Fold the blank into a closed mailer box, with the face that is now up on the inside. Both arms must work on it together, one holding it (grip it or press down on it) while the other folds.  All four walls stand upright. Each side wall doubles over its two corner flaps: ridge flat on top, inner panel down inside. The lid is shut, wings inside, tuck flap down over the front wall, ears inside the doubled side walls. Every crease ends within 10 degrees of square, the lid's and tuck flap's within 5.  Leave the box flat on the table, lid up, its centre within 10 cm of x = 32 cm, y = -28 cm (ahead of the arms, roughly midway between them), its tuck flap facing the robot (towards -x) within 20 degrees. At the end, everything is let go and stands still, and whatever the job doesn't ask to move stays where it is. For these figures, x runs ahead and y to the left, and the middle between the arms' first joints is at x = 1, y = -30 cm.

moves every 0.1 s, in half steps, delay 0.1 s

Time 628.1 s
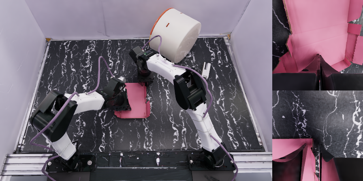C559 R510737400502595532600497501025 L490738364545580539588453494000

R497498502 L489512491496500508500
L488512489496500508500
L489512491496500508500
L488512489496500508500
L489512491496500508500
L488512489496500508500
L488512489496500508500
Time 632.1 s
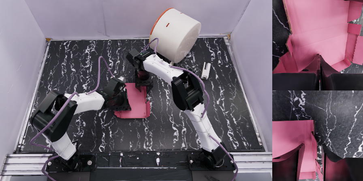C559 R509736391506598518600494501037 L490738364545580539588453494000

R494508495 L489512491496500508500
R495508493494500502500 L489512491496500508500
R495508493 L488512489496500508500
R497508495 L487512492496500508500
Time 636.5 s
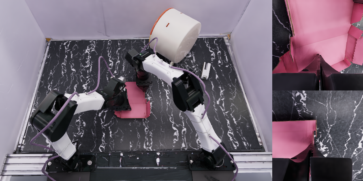C559 R509734389507598520600492500002 L490738364545580539588453494000

R501474480508500501499 L488512489496500508500
R500478478508500501499 L486512490496500508500
R498482477507500503499 L488512489496500508500
R500484476507500503499 L488512489496500508500
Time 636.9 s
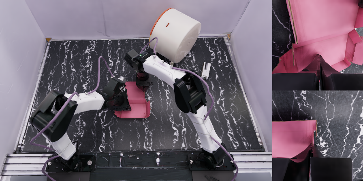C559 R509731387508597524600492500002 L490738364545580539588453494000

R499488474505500504499 L488512489496500508500
R501490473 L488512489496500508500
R502494474 L488512489496500508500
R502496479 L488512489496500508500
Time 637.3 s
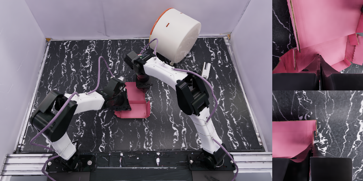C559 R509729385508596527600492499002 L490738364545580539588453494000

R503498483 L488512489496500508500
R502498486 L488512489496500508500
R502498486 L488512489496500508500
R502498486 L488512489496500508500
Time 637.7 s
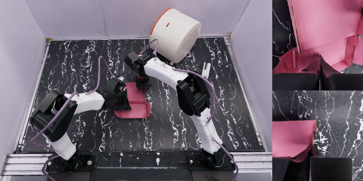C559 R509729385507596527600493499002 L490738364545580539588453494000

R502498486 L488512489496500508500
R502498486 L488512489496500508500
R502500489 L488512489496500508500
R501500492 L486512490496500508500
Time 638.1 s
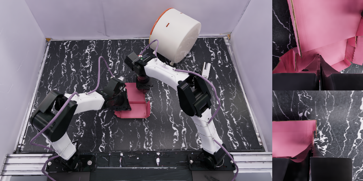C559 R509729384507596528600493499002 L490738364545580539588453494000

R501500494 L488512489496500508500
R502500496 L488512489496500508500
R502500496 L486512490496500508500
R502500496 L486512490496500508500
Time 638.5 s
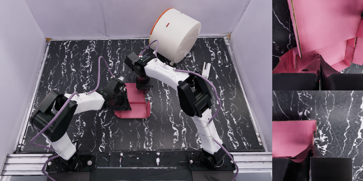C559 R509729383507596527600493499002 L490738364545580539588453494000

R499500496 L488512489496500508500
L488512489496500508500
L488512489496500508500
L488512489496500508500
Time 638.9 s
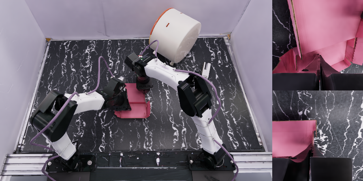C559 R509729383506596527600493499002 L490738364545580539588453494000

R502500499500500500514 L486512490496500508500
R502500499500500500513 L486512490496500508500
R500500500500500500511 L488512489496500508500
R493498505 L488512489496500508500
R491498509 L486512490496500508500
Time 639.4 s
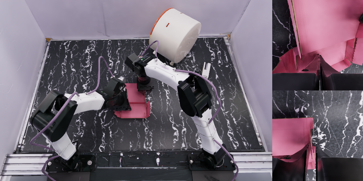C559 R510729382508596525600492500014 L490738364545580539588453494000

R491498509 L486512490496500508500
R494496509504500502512 L486512490496500508500
R495492506502500503512 L488512489496500508500
R498478504502500503509 L488512489496500508500
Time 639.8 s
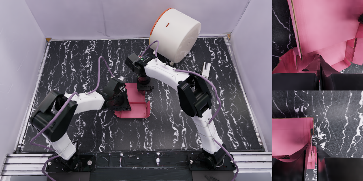C559 R510729382508596525600492500020 L490738364545580539588453494000

R500466500 L486512490496500508500
R504452499 L486512490496500508500
R504442499 L488512489496500508500
R503448493501500512506 L488512489496500508500
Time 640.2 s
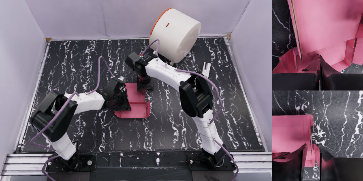C559 R510726381507596525600493500025 L490738364545580539588453494000

R496458488498498521506 L488512489496500508500
R504468478496498529509 L486512490496500508500
R515482470493498532506 L486512490496500508500
R511496473510498522509 L488512489496500508500
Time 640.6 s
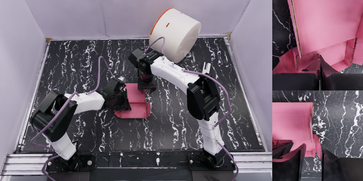C559 R511719377499597524600501499033 L490738364545580539588453494000

R501502480530498511506 L488512489496500508500
R488502472546498502509 L488512489496500508500
R480500468557498497506 L486512490496500508500
R476496463563502495509 L486512490496500508500
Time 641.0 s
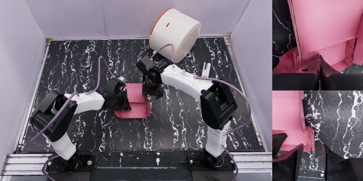C559 R515719369494595532600506501043 L490738364545580539588453494000

R483494468564506494506 L486512490496500508500
R489494491551510496500 L488512489496500508500
R493496497543514499506 L488512489496500508500
R496500501534514500505 L486512490496500508500
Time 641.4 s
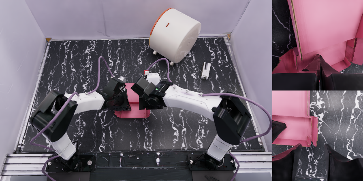C559 R513719359495585552600502506051 L490738364545580539588453494000

R501508492530512498500 L486512490496500508500
R496506488526508499500 L488512489496500508500
R494504492523508498500 L488512489496500508500
R496502498522508500500 L486512490496500508500
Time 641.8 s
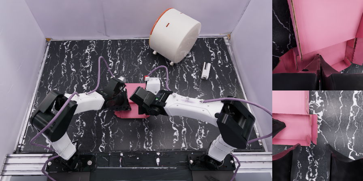C559 R513720355497579561600500504055 L490738364545580539588453494000

R499504498519508499500 L486512490496500508500
R500504497518508497500 L486512490496500508500
R500504497518508497500 L488512489496500508500
R499504498516506499500 L488512489496500508500
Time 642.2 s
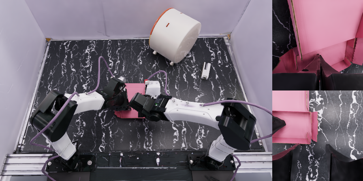C559 R513720352498576565600500503055 L490738364545580539588453494000

R501504502513506498500 L486512490496500508500
R502502506512506499500 L486512490496500508500
R500500510512506499500 L486512490496500508500
R500502510509504499500 L488512489496500508500
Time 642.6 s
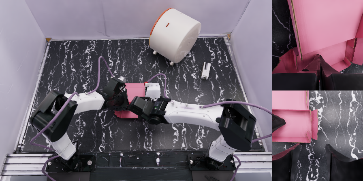C559 R513720351499574567600500502055 L490738364545580539588453494000

R500504510509504499500 L488512489496500508500
R500504510508504497500 L486512490496500508500
R500504507508502497500 L488512489496500508500
R499504506 L488512489496500508500
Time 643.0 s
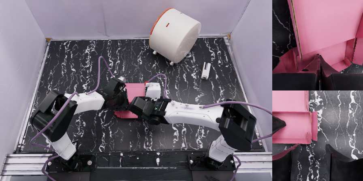C559 R513720352499572569600500501055 L490738364545580539588453494000

R500506503 L488512489496500508500
R501508502 L488512489496500508500
R503510500 L486512490496500508500
R502510499 L486512490496500508500
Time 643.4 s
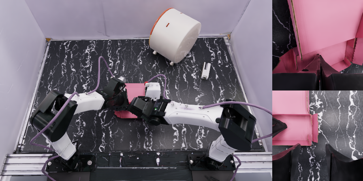C559 R513719353500571571600500500055 L490738364545580539588453494000

R502506499 L486512490496500508500
L488512489496500508500
L488512489496500508500
L488512489496500508500
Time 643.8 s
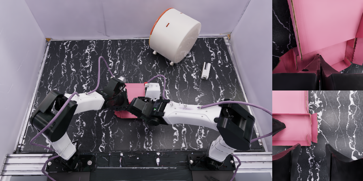C559 R513720352500571571600499500055 L490738364545580539588453494000

R491524511 L488512489496500508500
R483548524 L486512490496500508500
R481552528 L486512490496500508500
R488554525 L488512489496500508500
R494542523 L488512489496500508500
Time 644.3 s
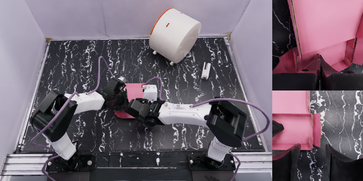C559 R511727354502571570600497500055 L490738364545580539588453494000

R494530519 L488512489496500508500
R505520511 L486512490496500508500
R513508505 L486512490496500508500
R521502502 L488512489496500508500
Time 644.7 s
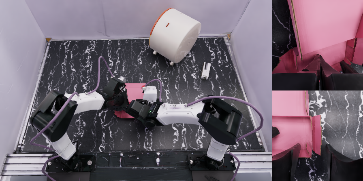C559 R512732356502571571600497500055 L490738364545580539588453494000

R517494503 L488512489496500508500
R511484505500498507500 L486512490496500508500
R506480505500498510500 L486512490496500508500
R509484503499498508500 L486512490496500508500
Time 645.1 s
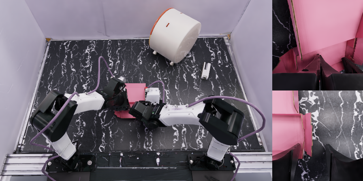C559 R515734355503571570600496500055 L490738364545580539588453494000

R513486501497498507500 L488512489496500508500
R510488500499498506500 L488512489496500508500
R506488501499498506500 L488512489496500508500
R501488502499498506500 L486512490496500508500
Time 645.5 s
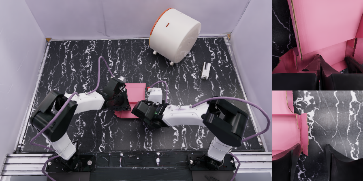C559 R518734355503571571600497499055 L490738364545580539588453494000

R498488504499498506500 L486512490496500508500
R498486504499498506500 L488512489496500508500
R498486504499498506500 L488512489496500508500
R498486504499498506500 L486512490496500508500
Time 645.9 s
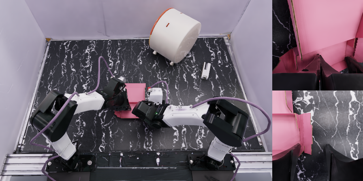C559 R518734355503571571600497499055 L490738364545580539588453494000

R498488504 L486512490496500508500
R496494501 L486512490496500508500
R497500500 L488512489496500508500
R499504498 L488512489496500508500
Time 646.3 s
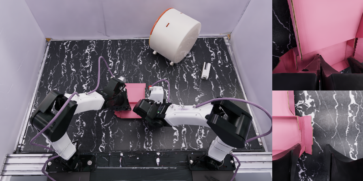C559 R518732356501571571600499500055 L490738364545580539588453494000

R500502497 L488512489496500508500
L486512490496500508500
L486512490496500508500
L488512489496500508500
R504484495 L488512489496500508500
R506466488 L488512489496500508500
R514446492500500500491 L486512490496500508500
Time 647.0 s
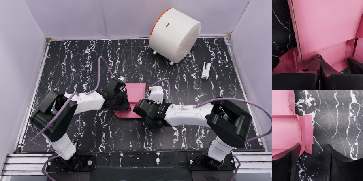C559 R518732355500571570600499500055 L490738364545580539588453494000

R519432499499500498491 L486512490496500508500
R501446512498500514489 L488512489496500508500
R478460520497498527495 L488512489496500508500
R467474523496498539493 L486512490496500508500
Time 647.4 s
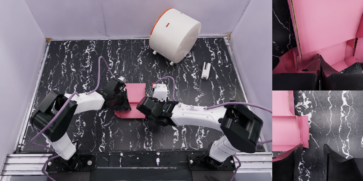C559 R520725355499571570600502500045 L490738364545580539588453494000

R463480524497496548500 L488512489496500508500
R471484518498494553493 L486512490496500508500
R477488516498494553500 L486512490496500508500
R477484516498492557493 L486512490496500508500
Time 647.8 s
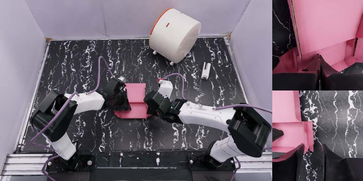C559 R519724358485571569598522498037 L490738364545580539588453494000

R474480518500492559500 L488512489496500508500
R475478517501492560493 L488512489496500508500
R473476517501492560500 L488512489496500508500
R473472517502492562493 L486512490496500508500
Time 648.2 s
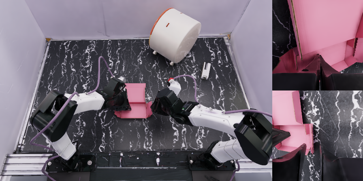C559 R521724360469567567590544497030 L490738364545580539588453494000

R473470517501492565500 L486512490496500508500
R467484518504494551500 L488512489496500508500
R461494517505494538500 L488512489496500508500
R457494515506494525500 L486512490496500508500
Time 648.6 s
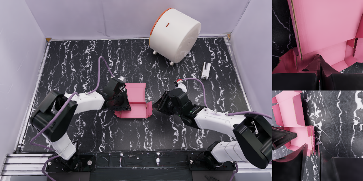C559 R522725362455560566578562496025 L490738364545580539588453494000

R462504512504496517500 L486512490496500508500
R464506508504496512500 L488512489496500508500
R467510508502498510500 L488512489496500508500
R472508505501498509500 L488512489496500508500
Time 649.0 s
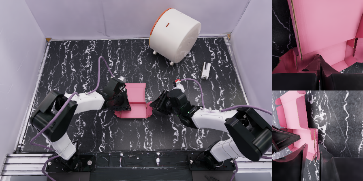C559 R519727364452557567575566498025 L490738364545580539588453494000

R477506499501498509500 L486512490496500508500
R485504496503498508500 L486512490496500508500
R490506492503498508500 L486512490496500508500
R491510491500498507500 L488512489496500508500
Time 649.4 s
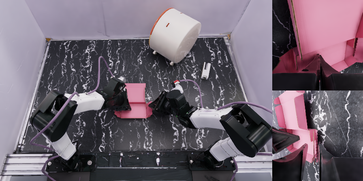C559 R518729363451556567574567498025 L490738364545580539588453494000

R491510491500498507500 L488512489496500508500
R488504496502498506500 L486512490496500508500
R486500498502498506500 L488512489496500508500
R484496501502498506500 L488512489496500508500
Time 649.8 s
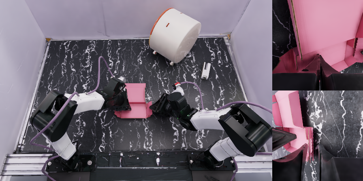C559 R519731362451556567574567498025 L490738364545580539588453494000

R484496501500498507500 L486512490496500508500
R484498499499498506500 L486512490496500508500
R484498499 L488512489496500508500
R486498498 L488512489496500508500
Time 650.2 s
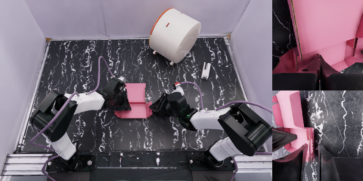C559 R519731362451555567574567499025 L490738364545580539588453494000

R487496499 L486512490496500508500
R491494501 L486512490496500508500
R495494503 L486512490496500508500
R497494502 L486512490496500508500
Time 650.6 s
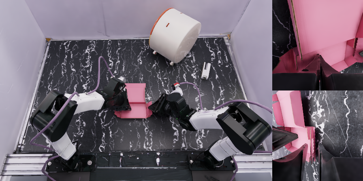C559 R518731362449555566573569499025 L490738364545580539588453494000

R497496502 L488512489496500508500
R500496503 L488512489496500508500
R500496503 L486512490496500508500
R500496503 L488512489496500508500
R500496503 L486512490496500508500
R500496503 L486512490496500508500
R500496503 L486512490496500508500
R500496503 L488512489496500508500
R500496503 L488512489496500508500
R500496503 L486512490496500508500
R500496503 L486512490496500508500
R500496503 L488512489496500508500
R500496503 L488512489496500508500
R500496503 L486512490496500508500
L486512490496500508500
L488512489496500508500
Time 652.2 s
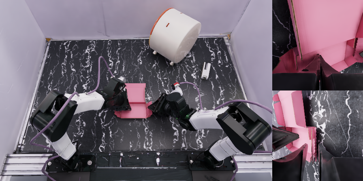C559 R517731362449555566572569499025 L490738364545580539588453494000

L488512489496500508500
L486512490496500508500
R500500500500500500485 L486512490496500508500
R500500500500500500485 L488512489496500508500
R500500500500500500489 L488512489496500508500
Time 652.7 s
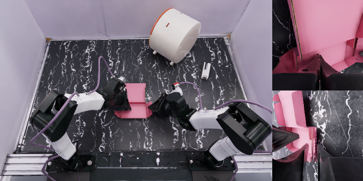C559 R517731362449555566572569499015 L490738364545580539588453494000

L486512490496500508500
L486512490496500508500
L486512490496500508500
R500500500500500500491 L488512489496500508500
R500500500500500500491 L488512489496500508500
